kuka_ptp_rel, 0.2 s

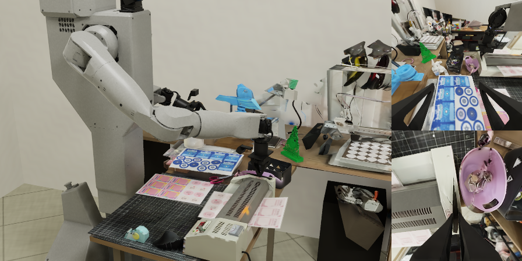R joints -58 -16 80 67 35 25 77, 627 40 120, 0 0 -100, 24 97 0, 11. L joints -52 4 4 -143 6 22 1, 319 240 264, 93 -3 -37, -3 -100 1, 89. Camera 955 -1659 933, -32 88 -34, 94 34 0

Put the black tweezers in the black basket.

R: PTP_REL {A1 0.03, A2 -0.20, A3 0.04, A4 0.31, A5 0.34, A6 -0.03, A7 -0.31}
R: GRIP(0.0)
L: GRIP(89.1)
